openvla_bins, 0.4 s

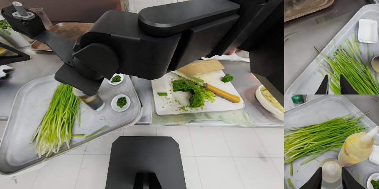R -169 -37 234, -75 20 63, 18 -85 50, 26. L -367 -118 275, 28 -14 95, 90 38 -21, 15. Base. Camera 340, 0 -50 -86

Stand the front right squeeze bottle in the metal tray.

127 131 128 129 128 126 50 128 128 128 128 128 128 42 128 128 128
